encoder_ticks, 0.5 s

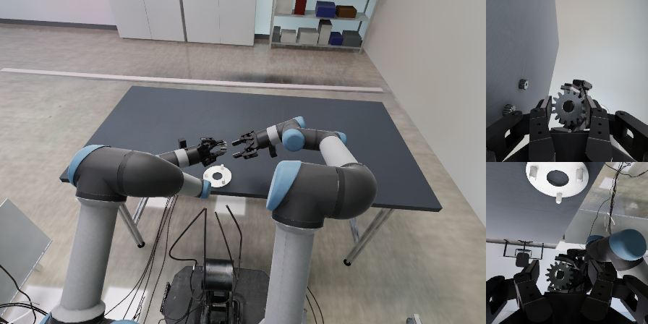R joints -184 -49 71 -93 -28 63, 718 56 208, -10 89 -44, -99 -15 -7, 62. L joints -186 -40 95 -228 -140 -92, 712 120 215, 56 -83 -8, 15 1 99, 40. Camera -82 -15 947, 70 3 -71, 8 -100 3
-45,1494,2860,995,1732,2766,62,-70,1595,3126,-541,456,1000,40

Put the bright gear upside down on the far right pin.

-45,1494,2860,995,1732,2766,62,-76,1600,3131,-557,465,978,0
